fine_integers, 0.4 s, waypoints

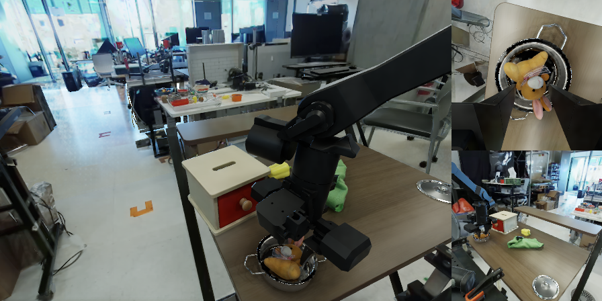R 402 261 40, -3 14 -99, 98 22 0, 44. Camera 199 450 365, 84 -30 -46, -36 -93 -4
40224,26137,4019,-18961,-23629,-1322,4429

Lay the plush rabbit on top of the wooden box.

40194,26251,2816,-18927,-23651,-1313,4564
